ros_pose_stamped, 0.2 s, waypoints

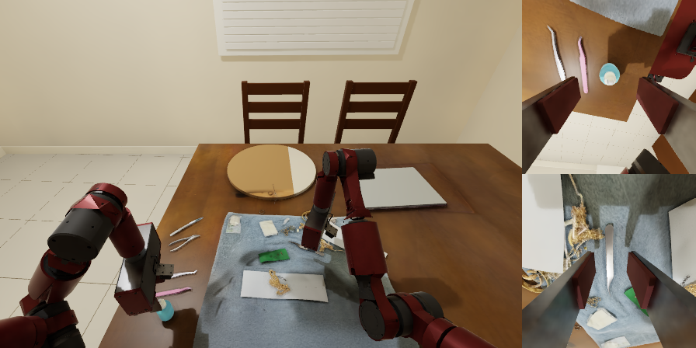R 546 -154 50, 0 1 -100, -90 44 0, 34. L 375 242 102, -2 -2 -100, -98 -20 2, 61. Base. Camera 91 0 662, 79 0 -61, -1 -100 -1
right_pose: {position: {x: 0.5462, y: -0.1542, z: 0.0500}, orientation: {x: -0.531, y: 0.848, z: 0.001, w: 0.002}}
right_gripper: {position: 0.0338}
left_pose: {position: {x: 0.3753, y: 0.2416, z: 0.1024}, orientation: {x: 0.776, y: -0.631, z: -0.002, w: 0.012}}
left_gripper: {position: 0.0607}
base: {forward: 0.0000, left: 0.0000, turn_left: 0.000}

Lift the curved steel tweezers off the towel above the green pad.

right_pose: {position: {x: 0.5442, y: -0.1571, z: 0.0390}, orientation: {x: -0.536, y: 0.844, z: 0.003, w: 0.000}}
right_gripper: {position: 0.0246}
left_pose: {position: {x: 0.3753, y: 0.2416, z: 0.1023}, orientation: {x: 0.775, y: -0.631, z: -0.002, w: 0.013}}
left_gripper: {position: 0.0600}
